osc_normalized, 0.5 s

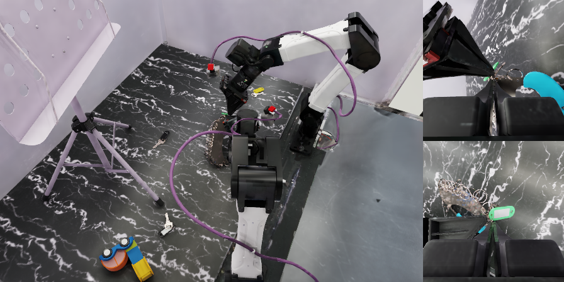R 267 -190 103, 45 43 -78, 36 -89 -28, 2. L 255 -168 92, 44 -83 -33, -51 7 -86, 2. Camera -4 472 844, 28 -55 -79, -89 -45 0

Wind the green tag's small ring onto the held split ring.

[0.008, 0.009, -0.008, -0.113, 0.276, 0.079, 1.00, 0.008, 0.009, -0.005, 0.000, 0.000, 0.000, 1.00]
